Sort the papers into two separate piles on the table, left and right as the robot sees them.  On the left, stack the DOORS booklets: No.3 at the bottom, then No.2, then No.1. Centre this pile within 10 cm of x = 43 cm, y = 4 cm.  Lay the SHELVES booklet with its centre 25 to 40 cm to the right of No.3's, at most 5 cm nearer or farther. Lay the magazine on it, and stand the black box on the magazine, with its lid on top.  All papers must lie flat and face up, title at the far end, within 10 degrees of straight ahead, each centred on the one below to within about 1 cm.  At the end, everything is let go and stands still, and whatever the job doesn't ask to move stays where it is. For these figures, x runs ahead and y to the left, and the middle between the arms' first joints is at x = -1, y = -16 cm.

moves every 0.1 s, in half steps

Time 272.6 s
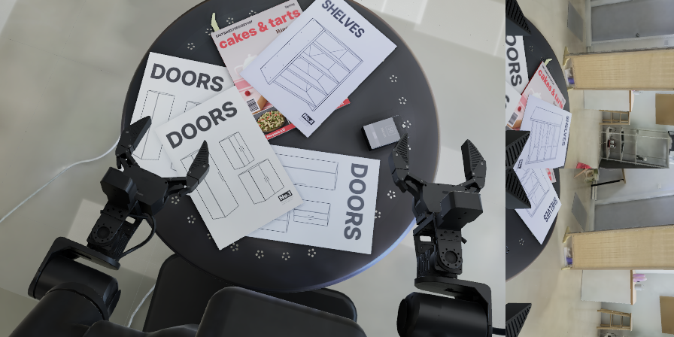C578 R582727314509528596599502490108e557715168 L466726318540526588591501459108e408700181

R500500500500500500460 L481512489493502486460
R500500500500500500460 L461524477484502472460
R500500500500500500460e538494492 L443536473478500471460e461462489
R500500500500500500460e551490490 L444534475480500470460e447458498
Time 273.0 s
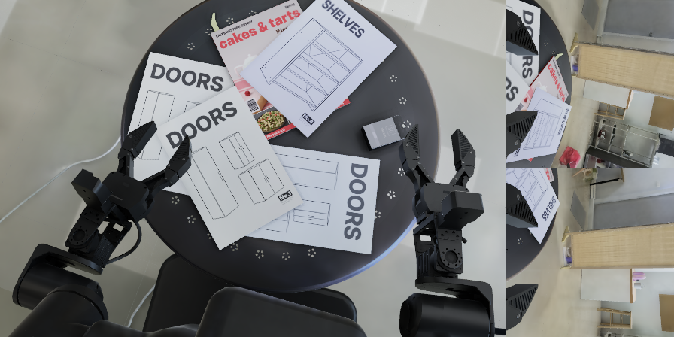C578 R582726314509527596599503490067e560715167 L459729314547526585588477458066e404696179

R497502499499498498460 L445536472481502472460
R497504499500500500466 L447536471481502472467
R500502500500500500479e544490493 L444534475481502472480e467470501
R500500500500500500491e554486492 L444534475480502470492e461470507
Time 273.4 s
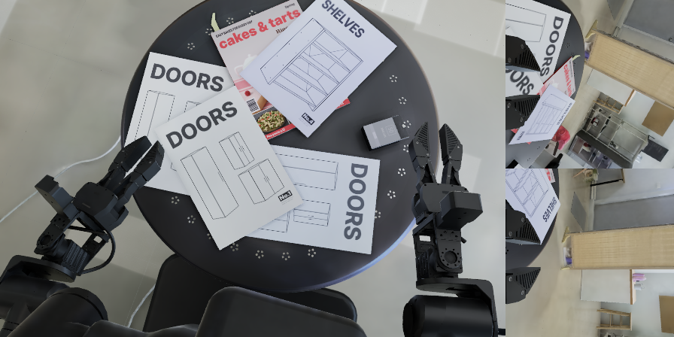C578 R582727314509527596599502490029e565714166 L450735308555525580578451461030e398690178

R470506495496490497500 L453532474481502476500
R438512489492482497500 L460528480486502480500
R429514484491478496500 L466524482488502481500
R455506491494486496500e544484493 L477518489491500491500
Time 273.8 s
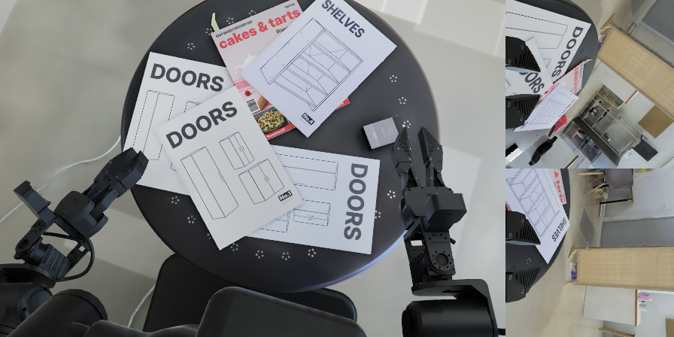C578 R572729313498532595600500502028e570712165 L442739304560524577569436466029e394687179

R457510491494486496500e544486498 L478516487490500489500e481486507
R438510489494480496500 L472516485488502481500e479486511
R427514485491478496500 L465526480486502482500
R454510490494486496500 L476516488492500488500
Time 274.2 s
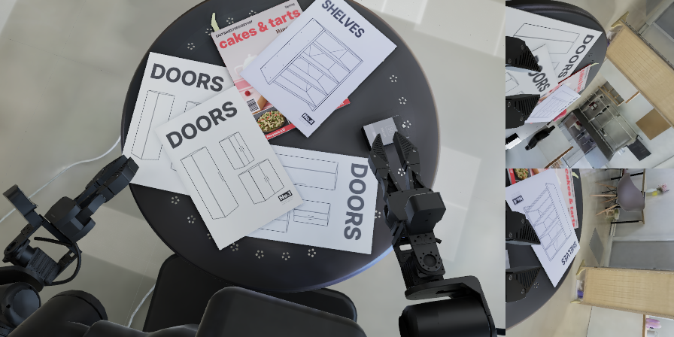C578 R560731310487537592599498514028e575710165 L438742301563522574560426470029e391686181

R455506491495486496500 L477516489492500488500
R440512488493480495500 L472516485488502481500
R427512485491478496500 L466522482488502481500
R457508491494486496500 L477516489493500490500
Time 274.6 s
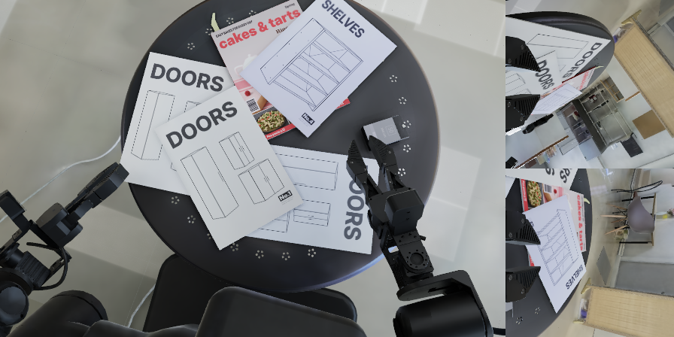C578 R549733308477541588596496527028e579710167 L433745299567519572550417475029e389685182

R454508490496486497500 L477516489492500488500
R440516488493480495500 L472514485488502481500
R429520484491478496500 L465522484486502480500
R457510491495486496500 L478514491492500488500
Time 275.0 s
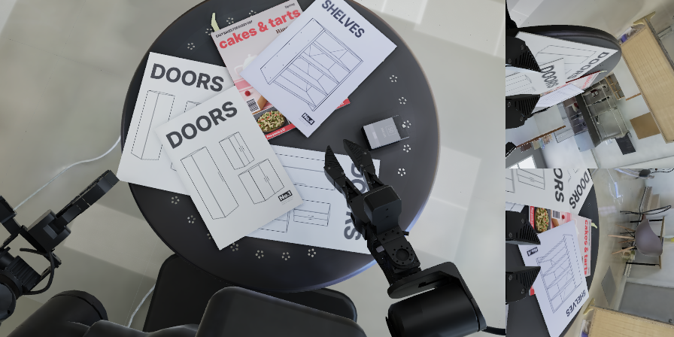C578 R537735306467546583592495539028e582710171 L428748296569516570539410482029e387684185

R456514489494486496500 L478514491492500488500
R444522486493482495500 L473514487490502480500
R434522484493478495500 L467522483487502480500
R460520487494486496500 L479516490492500488500
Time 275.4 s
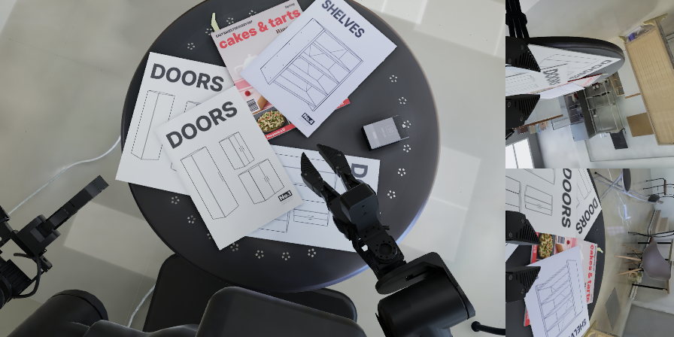C578 R526738304458550576586496550028e583711177 L422750293572512569528405488029e384685189

R461520489495486494500 L481518489492500488500
R447530484492482493500 L478520487490502480500
R437532483490478494500 L472528485487502480500
R462522488494486496500 L482518491492500488500
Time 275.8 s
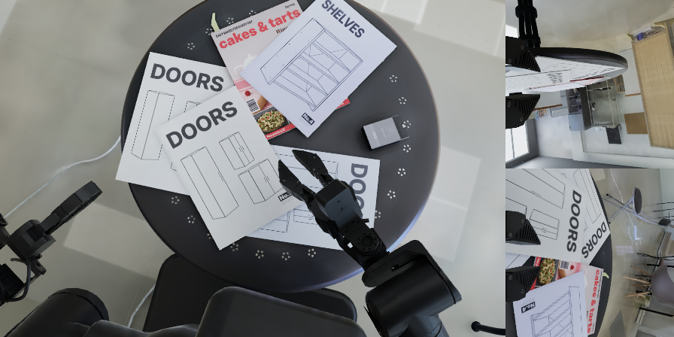C578 R515742302450555568579496561028e584713184 L418754291574508567516402494029e383687194

R463522490495488496500 L492528497492500488500
R450534485492484493500 L497540499489502483500
R439536482492480493500 L498550501488502481500
R465524489495488496500 L498534501493500490500
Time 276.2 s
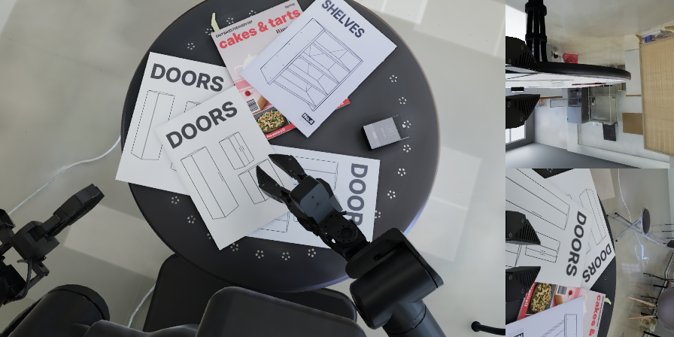C578 R503746300445558559571496570028e583714191 L417761290575504566505400500029e383692200

R467528488493488495500 L513520512495500496500
R453536483492482493500 L525512523
R447534484493480495500 L530510527498500496500
R469530489495488494500 L520508517
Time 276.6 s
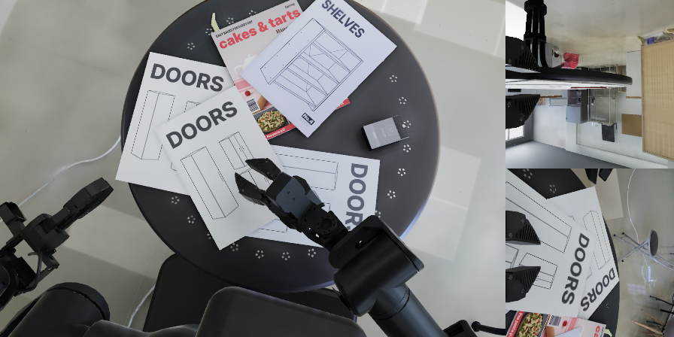C578 R493750298439562549562498578028e581715199 L421764294575504566503400502029e384695203

R479526490495492494500 L518504513
R478528489495490496500 L518504513
R481526489495492496500 L519500515
R487524491495494496500 L515498512
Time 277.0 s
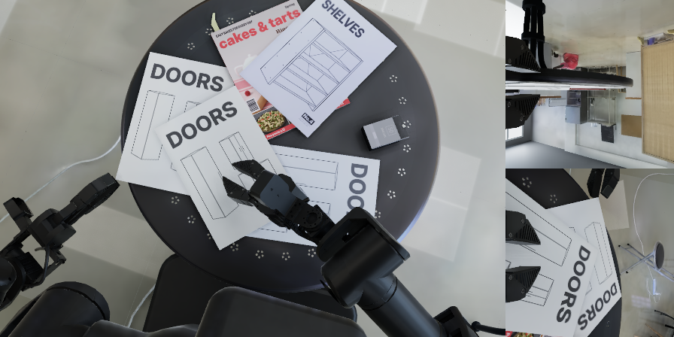C578 R486753297437564543556499583028e579715204 L424764297575504566503400502029e385697204

R491522491496494497500 L513498509
R498522492497496495500 L513500507
R499520494 L511500508
R499518494496498497500 L510498506
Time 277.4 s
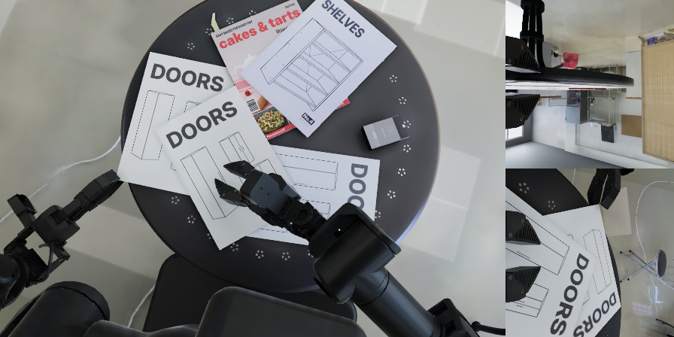C578 R483754296436565540553500585028e578715207 L426764299575504566503400502029e386698204

R501522493 L510498506
R501522493496498497500 L510500506
R505520493 L506500504
R512516496 L505500502
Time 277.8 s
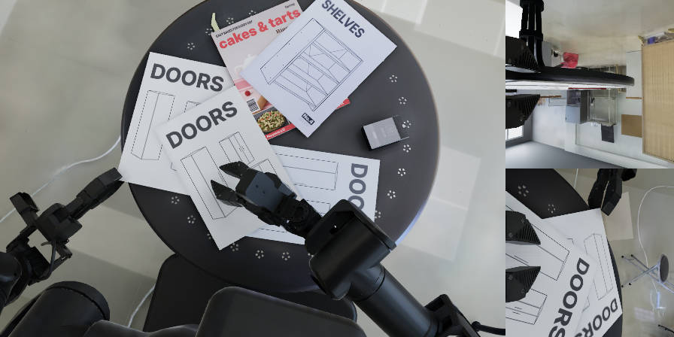C578 R481755296435566538551501586028e577715208 L427764299575504566503400502029e386698204

R513514495
R513514495
R513514495
R510512497
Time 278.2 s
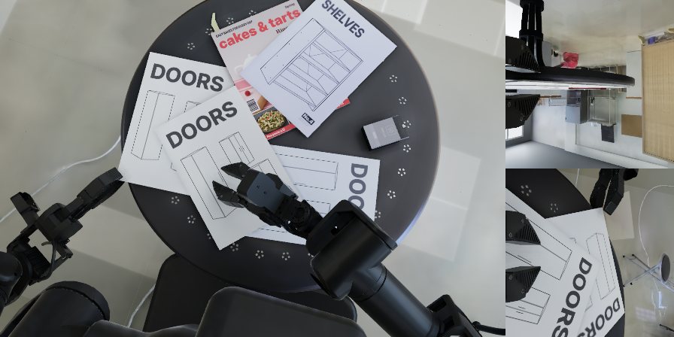C578 R482756295436567538552501586028e578715208 L427764300575504566503400502029e386698204

R505506497
R504504498
hold
hold
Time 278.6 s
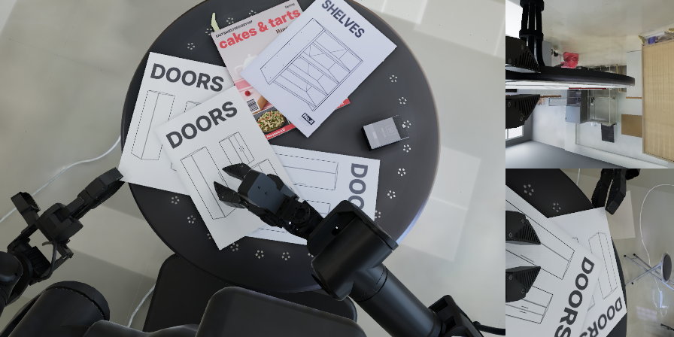C578 R482757295436567538552501585028e578715208 L427764300575504566503400502029e386698204

hold
L500500500500500500471
L500500500500500500471
L500500500500500500481
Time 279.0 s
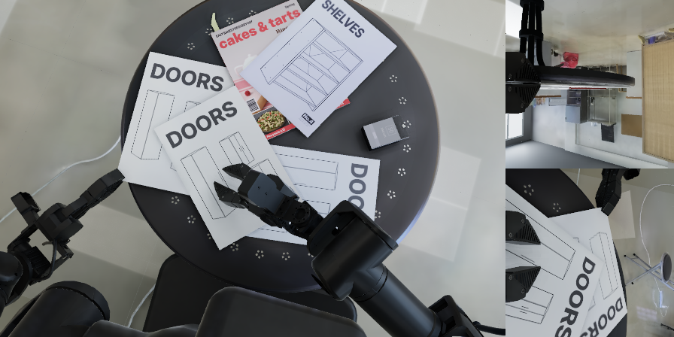C578 R482757295436567538552501585028e579715208 L427764300575504566503400502002e386698204

hold
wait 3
L494476496496500505498
L488452495490498512498
L465466484493496508498
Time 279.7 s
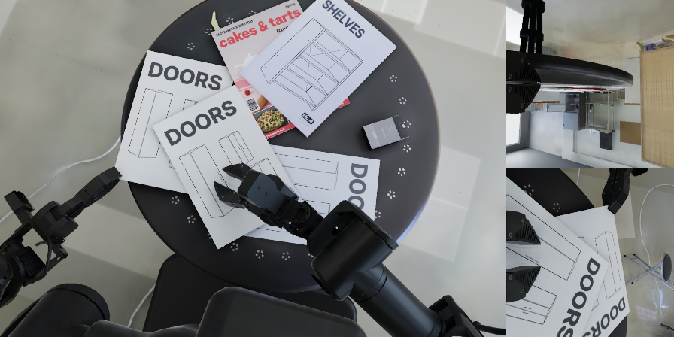C578 R482757295436567538552501585028e579715208 L426759299574509567506400506002e384693200

L452490477499494503498
L456506480500492500498
R500508500 L474518489502494499499
R502516499 L488528495504498498499
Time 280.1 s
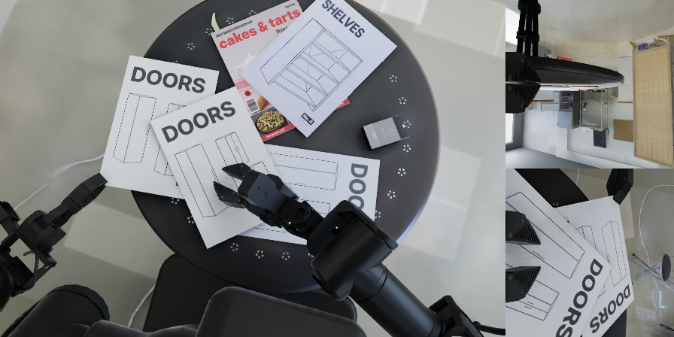C578 R482758295436566538552501586028e579715208 L420760296571507570505400505002e384692198

R504520498 L495530498504500495499
R502516499 L495526498
R502512499 L496520500502500499499
R502510499 L497516499502500499499
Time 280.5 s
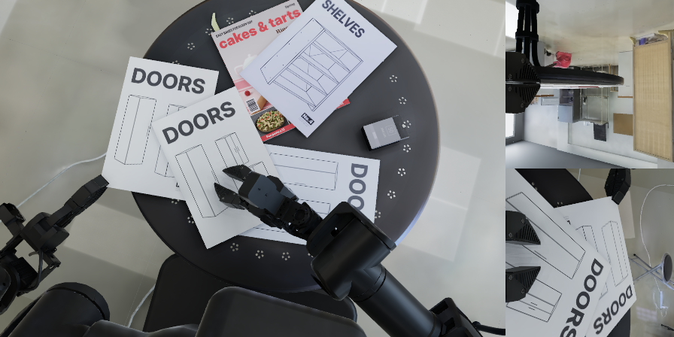C578 R482760295436567538552501586028e579715207 L419763296572503570502400502002e385696202

R503514501 L497510499
R501516502 L497506499
R502518499 L496504497
R502510499 L496504497
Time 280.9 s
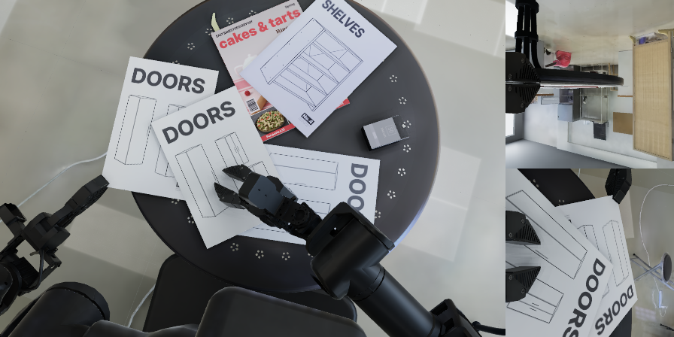C578 R482762296436566539552501586028e579715207 L419764296571503570502400502002e386696202

R503508496 L496504497
R503508496 L497504499
R504508498
R504508498
R504508498
R504506498
R504506498
R504506498
R502504499
R502504499
R502504499
R502504499
R502504499
R502504499
R502504499
R502504499
R502504499
R502504499
R499506489 L500500500500500500527
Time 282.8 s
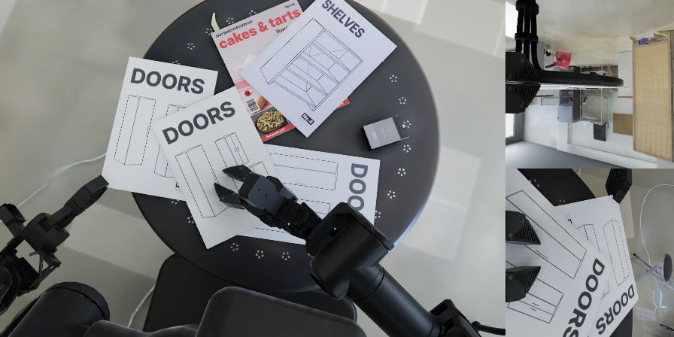C578 R482762295436566539552500585028e579715206 L419765296571504570503400502004e386696202

R497510481 L500500500500500500527
R493510465 L500498500502500499521
R488510450 L500498500502500499508
R483510437
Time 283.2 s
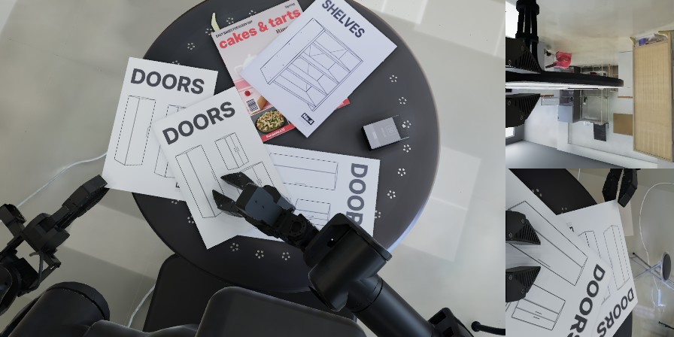C578 R481762291436566540553499585028e579716202 L419765296572503570503400502027e386697203

R482508430
R482508426
R481508424
R481508424
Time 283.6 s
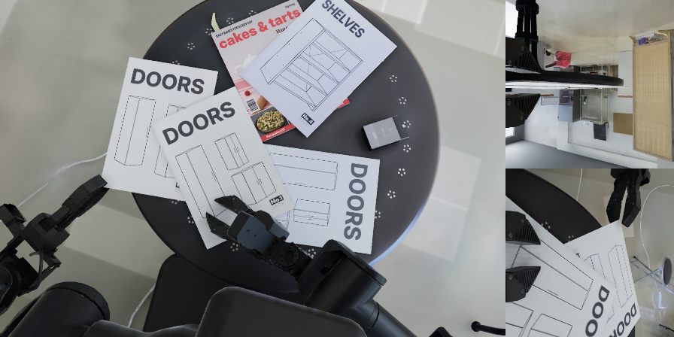C578 R478763278436566540553499585028e580716195 L419765296572503570502400502027e386697203

R481506424
R488480450
R494454474
R522450509501508502500
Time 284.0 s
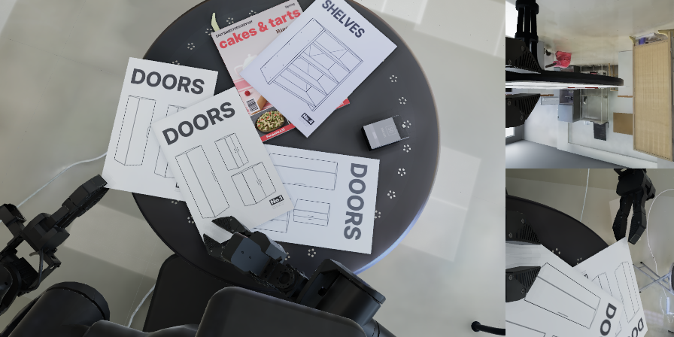C578 R478760270438568538553501585028e580715190 L419765296572503570502400502027e386697203

R547456530504518503500
R559472528503522501500
R557474527504522503500
R561476527502522504500
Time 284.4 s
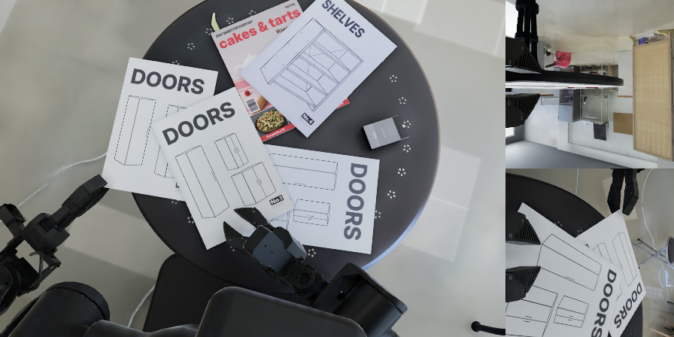C578 R490756275444568548565500576028e581714184 L419765296572503570502400502027e386697203

R561476527502520504500
R562482529503522501500
R565486530503524501500
R559488528502522504500
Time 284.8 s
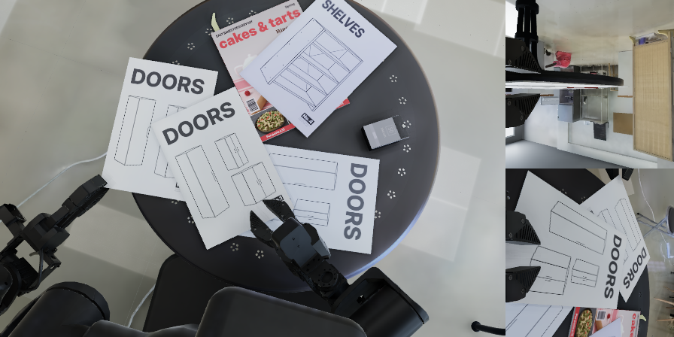C578 R503755279453568555576500565028e581713177 L419765296572503570502400502027e386697203

R560492530502522504500
R563498531504522503500
R560500530504522503500
R559504528503522501500
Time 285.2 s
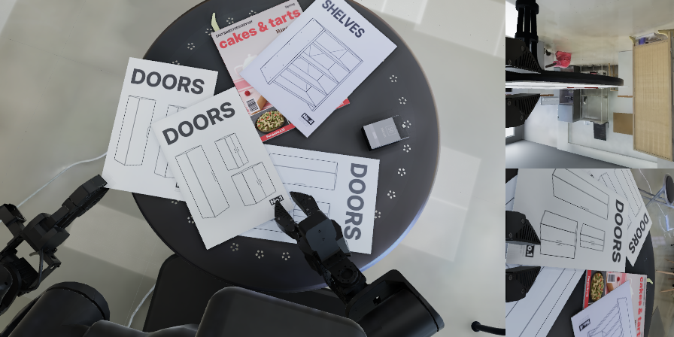C578 R516757284462568562585500552028e580711171 L419765296572503570502400502027e386697203

R561504532504524503500
R560504530504522503500
R534514518501512502500
R507522510
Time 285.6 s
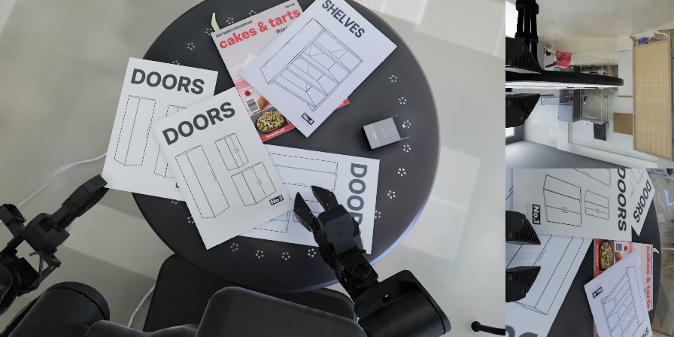C578 R526761288469568566591500542028e578711168 L419765296572503570502400502027e386697203

R496520506
R496514505
R503510496
R508512485
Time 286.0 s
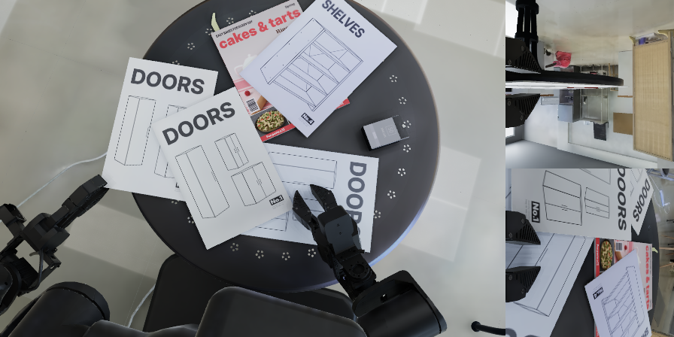C578 R526763289468566568591500542028e578710167 L419765296572503570502400502027e386697203

R518512469
R526512458
R530512453
R526512455
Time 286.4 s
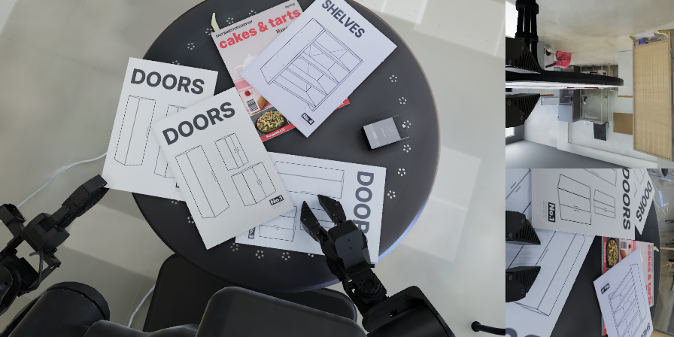C578 R530763283468566569591500542028e582706161 L419765296572503570502400502027e386697203

R523512461
R513512473
R511512477
R512510476
